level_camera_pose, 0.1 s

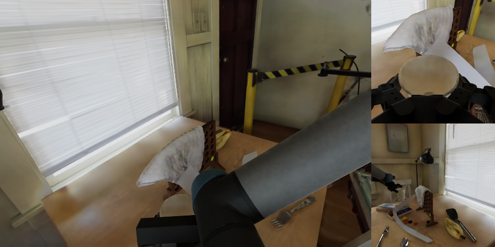R -51 384 264, 0 42 91, 100 0 0, 85. Camera 581, -5 48 88, 100 10 0
R487596316500542591600500500085

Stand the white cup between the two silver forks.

R514587320511542590599500488085
